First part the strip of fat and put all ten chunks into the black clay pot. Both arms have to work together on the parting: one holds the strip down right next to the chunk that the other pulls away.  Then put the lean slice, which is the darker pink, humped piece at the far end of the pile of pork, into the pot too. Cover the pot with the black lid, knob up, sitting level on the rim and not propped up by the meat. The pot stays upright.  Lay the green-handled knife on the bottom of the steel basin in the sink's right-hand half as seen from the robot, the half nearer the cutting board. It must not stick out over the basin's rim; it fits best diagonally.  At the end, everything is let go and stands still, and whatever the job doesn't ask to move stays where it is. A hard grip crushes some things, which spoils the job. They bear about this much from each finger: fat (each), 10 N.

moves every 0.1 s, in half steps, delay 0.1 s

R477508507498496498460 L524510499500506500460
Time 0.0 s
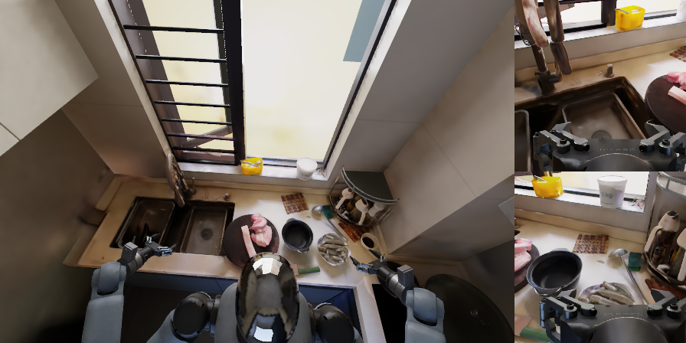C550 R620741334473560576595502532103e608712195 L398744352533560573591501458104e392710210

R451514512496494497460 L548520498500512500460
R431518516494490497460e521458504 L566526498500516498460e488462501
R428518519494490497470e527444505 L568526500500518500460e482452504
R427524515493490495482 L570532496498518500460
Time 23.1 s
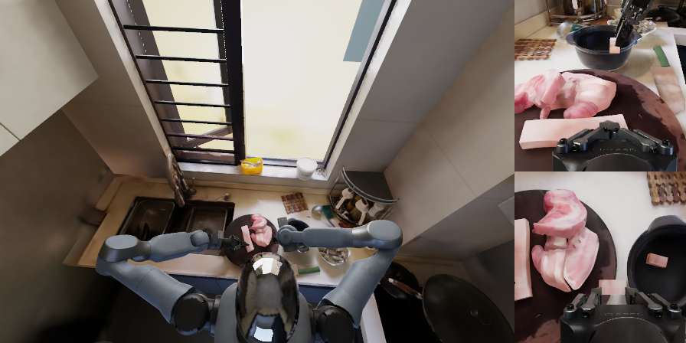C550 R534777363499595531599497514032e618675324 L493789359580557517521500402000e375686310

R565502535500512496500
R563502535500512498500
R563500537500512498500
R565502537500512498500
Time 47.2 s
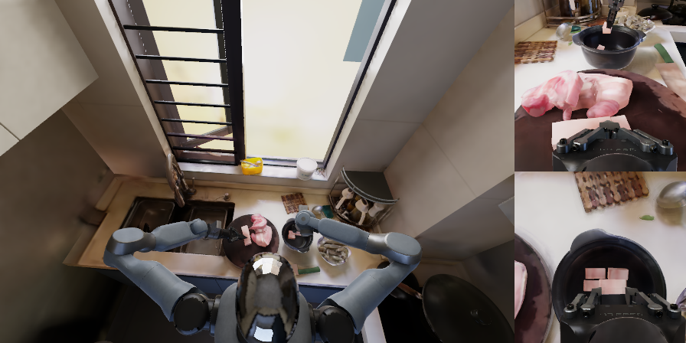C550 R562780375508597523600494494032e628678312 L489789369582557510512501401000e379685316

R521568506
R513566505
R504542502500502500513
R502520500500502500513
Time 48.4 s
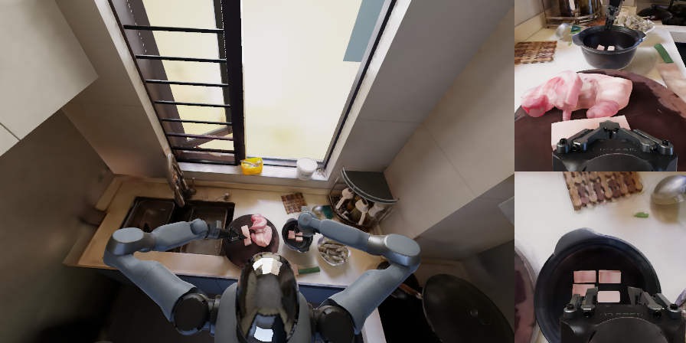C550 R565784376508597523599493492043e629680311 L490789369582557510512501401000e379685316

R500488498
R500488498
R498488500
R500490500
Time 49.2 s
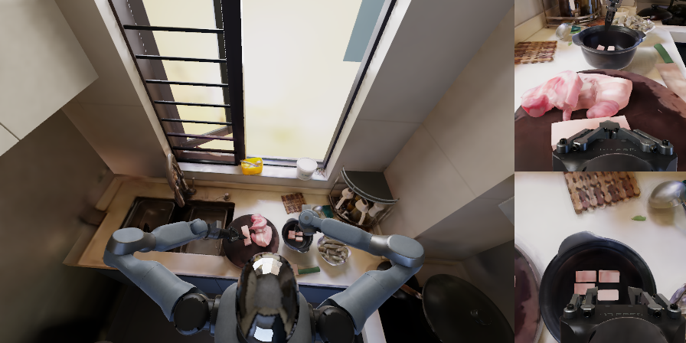C550 R565780376508597523599493492043e630678310 L490789369582557510512501401000e379685316

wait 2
R475498495500496500500
R451498492502492502500
R430496488504488502500
R428498486502488502500
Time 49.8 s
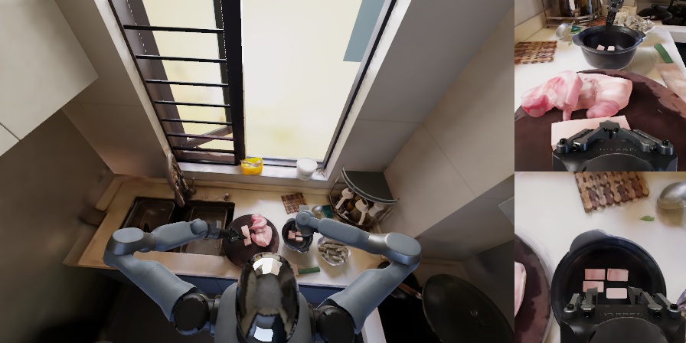C550 R559779375507597524600494496043e628678313 L490789369582557510512501401000e379685316

R426498487502490502500
R428498488502490502500
R428498484502490502500
R428498486502490504500
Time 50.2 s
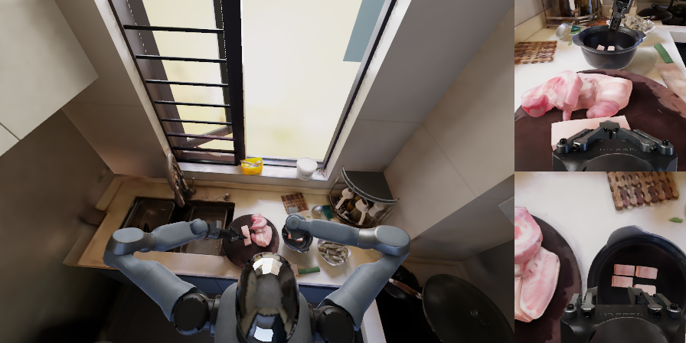C550 R545779372504596526600495503043e622678321 L490789369582557510512501401000e379685316

R426500485502490504500
R428500486502490502500
R428498484502488502500
R428498486502488504500
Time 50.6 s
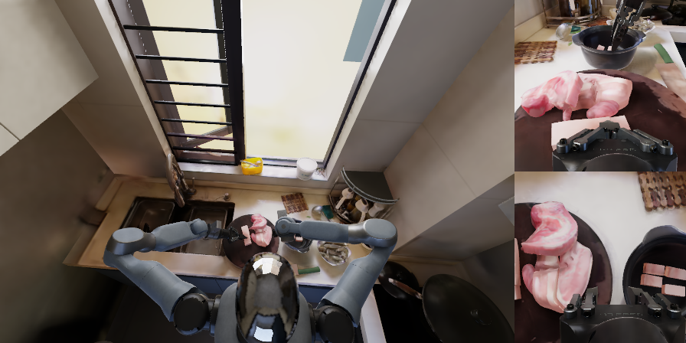C550 R531778369501596528599496510043e614678328 L490789369582557510512501401000e379685316

R428498486502488504500
R428498486502490502500
R428498488502490502500
R428498488502488504500
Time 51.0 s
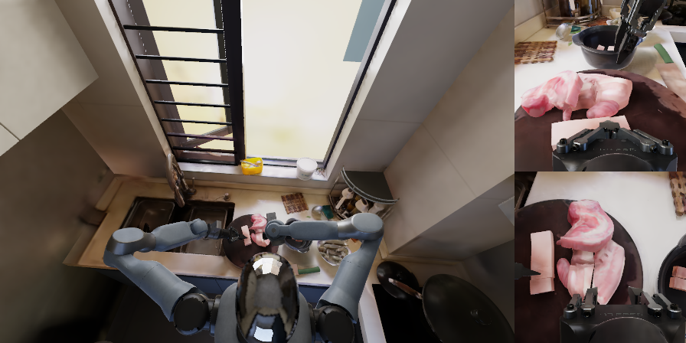C550 R517778366497596529598498518043e605679335 L490789369582557510512501401000e379685316

R428500490502488504500
R426500491502490504500
R426500491502490504500
R430500490504490502500
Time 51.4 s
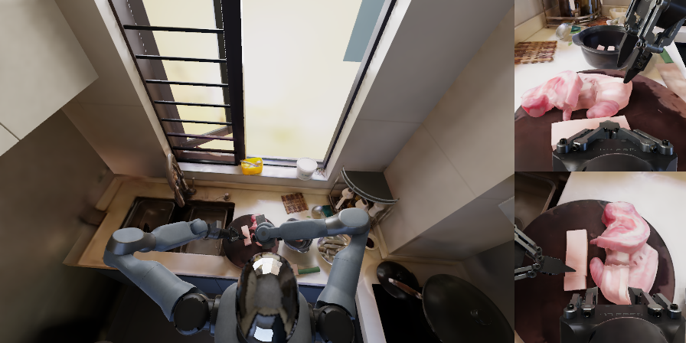C550 R503777364492595530597500525043e596680341 L490789369582557510512501401000e379685316

R457502495502494502500
R467514496502496502500e477526511
R468522498502496502500e477532511
R465526490500494502500
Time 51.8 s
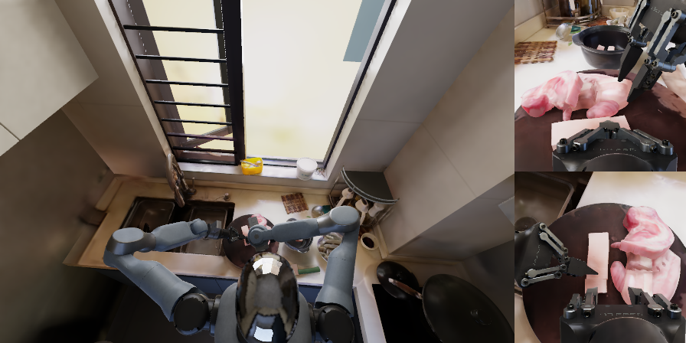C550 R494779363490594532595500530043e589682344 L490789369582557510512501401000e379685316

R478516499
R488518499
R492520501
R494522499
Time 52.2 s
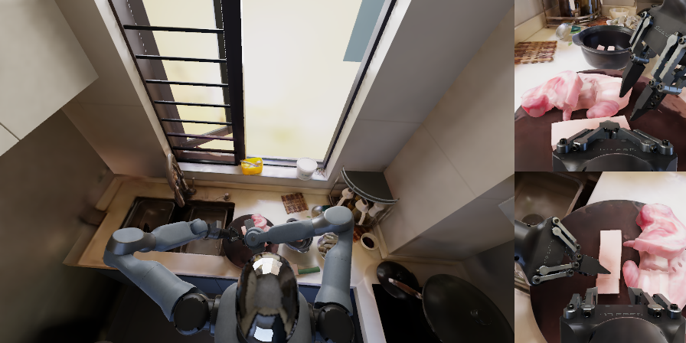C550 R490782362489594532595501532043e585686345 L490789369582557510512501401000e379685316

R496518500
R496516500e496520500
R496514500e496520500
R496512498
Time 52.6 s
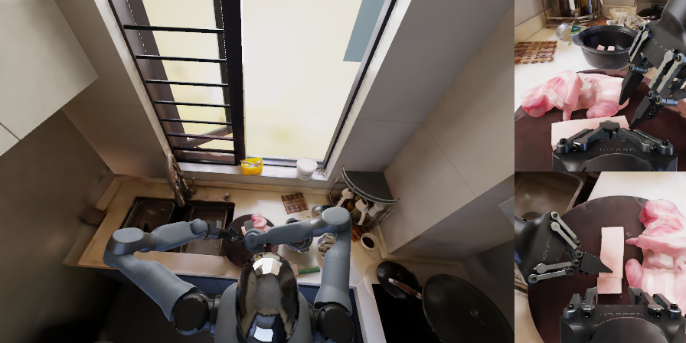C550 R490786362489594532595501532043e584689346 L490789369582557510512501401000e379685316

R496510500
R496510500
R496508500
R496504500
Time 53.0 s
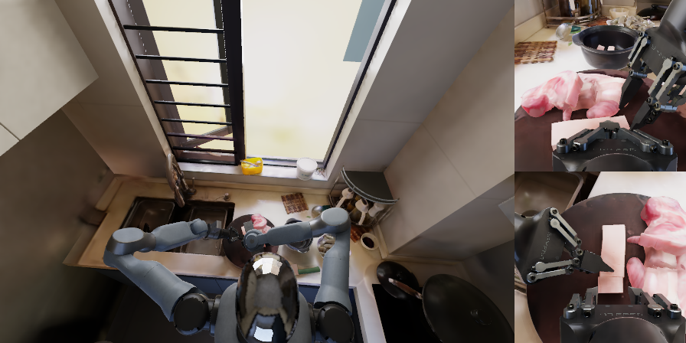C550 R489787362489594531595501532043e584690346 L490789369582557510512501401000e379685316

hold
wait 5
R497520504 L500510502
R493538509 L498520502
R498530504500502498495 L498516502
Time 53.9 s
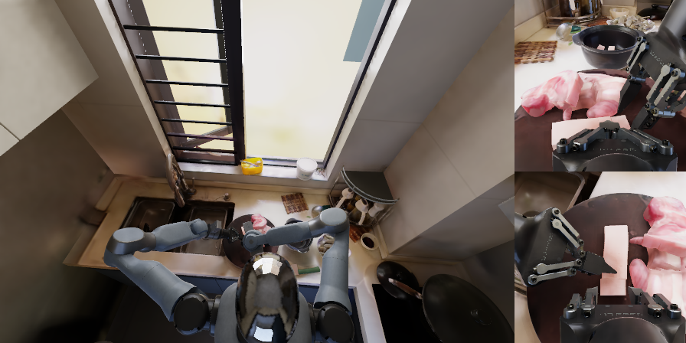C550 R488790362488594532595501532043e583691346 L490790369582557510512501401000e379685316

R500510502500502498495 L498506502
R500498500500500500494
R500498502500500500494
R500498500500500500494
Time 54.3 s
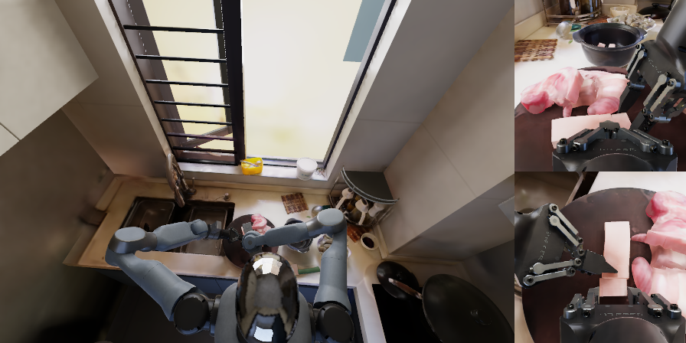C550 R488793363489594532595500531038e581693347 L489791369582557510512501401000e379686317

R500498500500500500494
R500498500500500500494
hold
hold
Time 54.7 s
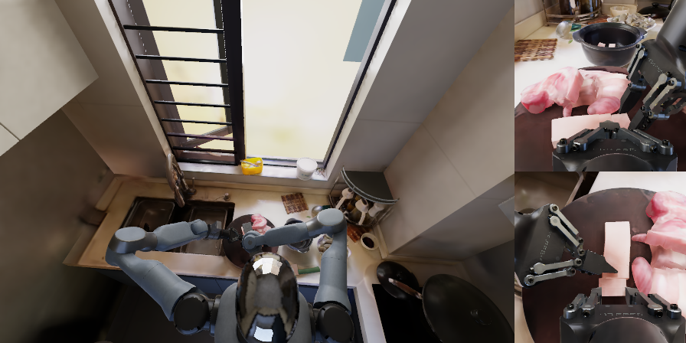C550 R488793363489594532595500531031e581693347 L489791369582557510512501401000e379686317

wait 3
R505498487
R507496473
R505482473
R504472483
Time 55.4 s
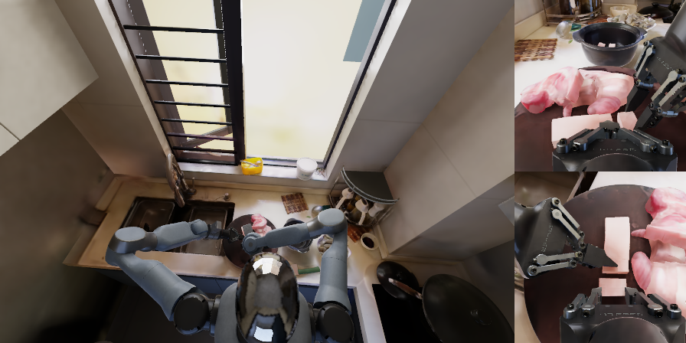C550 R489792360489594532595500532031e582693346 L489791369582557510512501401000e379686317

R501468494
R502480496
R500484496
R502486498
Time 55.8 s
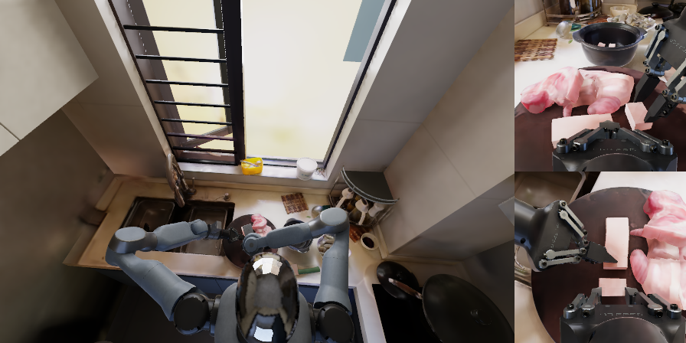C550 R489787358489594532595500532031e583690346 L489791369582557510512501401000e379686317

R500484502
R500488502
R500488500
R502490498
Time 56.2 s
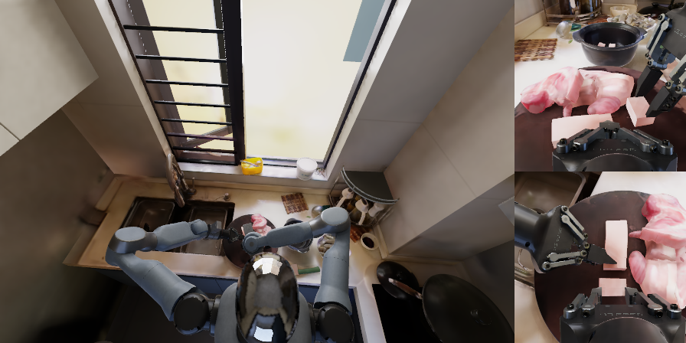C550 R489784358489594532595500531031e583689346 L489791369582557510512501401000e379686317

R502490500
R500492500
R500494502
hold
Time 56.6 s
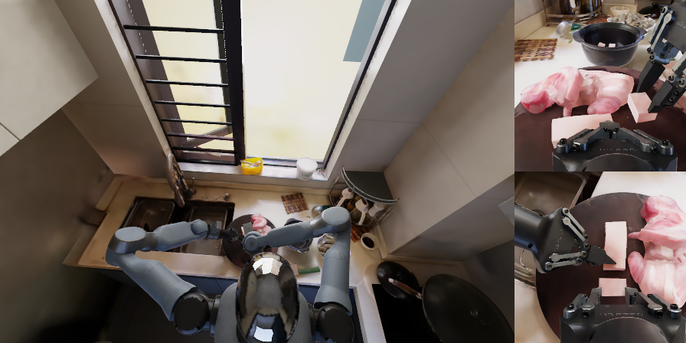C550 R489782357489594532595500531031e584688346 L489791369582557510512501401000e379686317

hold
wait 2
R516478500496506502500 L500488502
R532456498494512503500 L498474504
R551462508497512504500 L499476508
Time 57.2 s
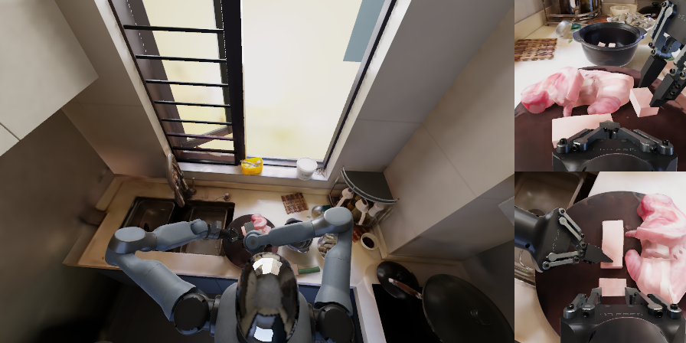C550 R491779357490595530596501529031e587687345 L489790369581557510512501401000e379686317

R561480509497510504500 L499486510
R572496510494512503500 L497496510
R569498508494510503500 L498496514
R572502510494510503500 L498496514
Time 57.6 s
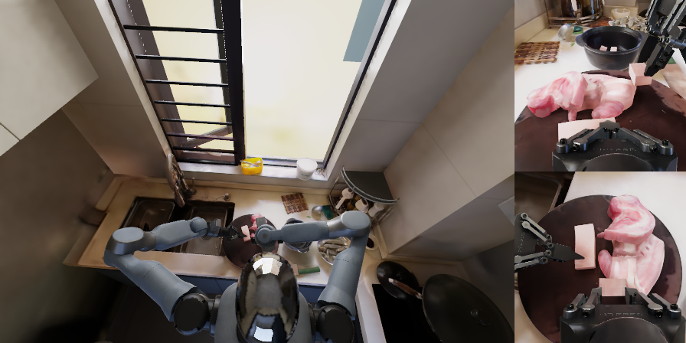C550 R504775359489595528598505521031e600684339 L489788371581557510512501401000e379685316

R572502510496512502500 L497498512
R572502510496512502500 L497502510
R569502508494510503500 L499504508
R572502510494510503500 L500506504
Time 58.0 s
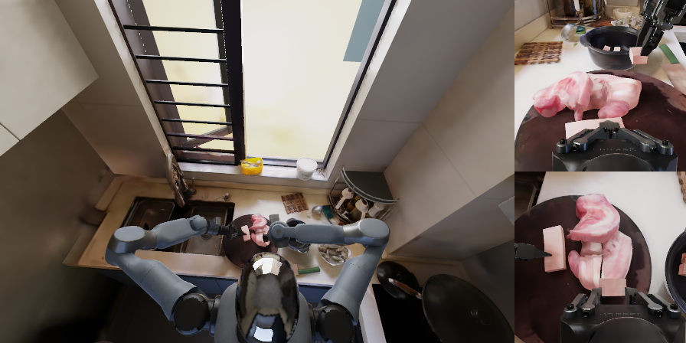C550 R518775362490596526599507513031e613684329 L488788373581557511512501401000e380685317

R572502510494510503500 L500504502
R572502510494512503500
R572502512496512502500
R572502514496512502500
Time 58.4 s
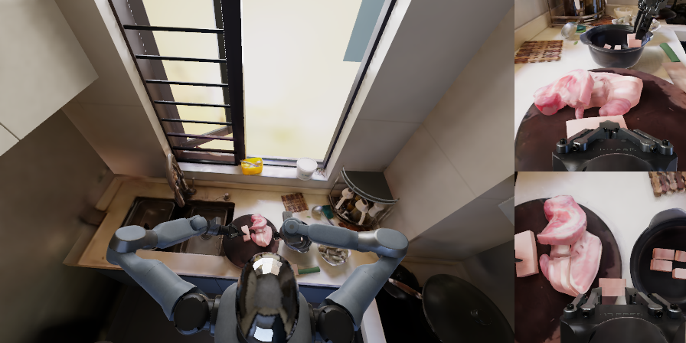C550 R533775364489597523599510505031e624683318 L488789374581557510512501401000e380685318

R572502514494512503500
R572508514495512505500
R572516516495514505500
R560538513496510502500
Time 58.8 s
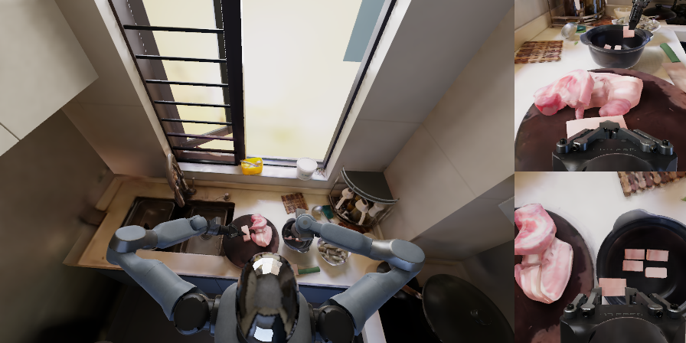C550 R547776366488597520599513497031e632684308 L488789374581557510512501401000e380685318

R544556511498506500500
R525570503
R510574503
R502574502
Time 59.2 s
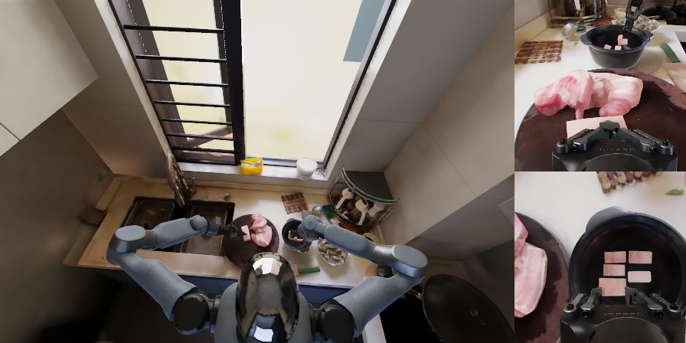C550 R554786369488597520599513493031e634687304 L488789374581557510512501401000e380685318

R498570500
R500544500498502500513
R500520498498502500513
R500484502500500500510e498480502
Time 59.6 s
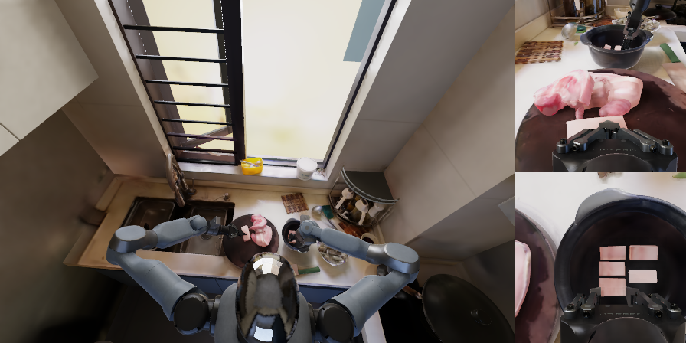C550 R554797368488598519599513493037e633691307 L488789374581557510512501401000e380685318

R500460498e502470496
R500444500
R502450496
R500456500
